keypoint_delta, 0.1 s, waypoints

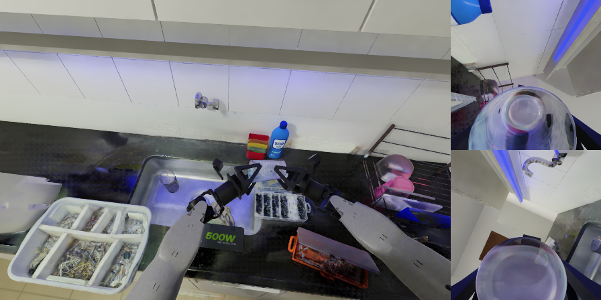R 157 592 360, -87 -20 46, 1 91 42, 63. L 98 594 357, 82 -17 55, -7 -98 -21, 70. Base. Head 0 54. Camera 820, 0 80 59, 100 0 0

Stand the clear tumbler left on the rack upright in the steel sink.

R503502498500475489500525511 L501504500506523505497500498 B500500501 E500501
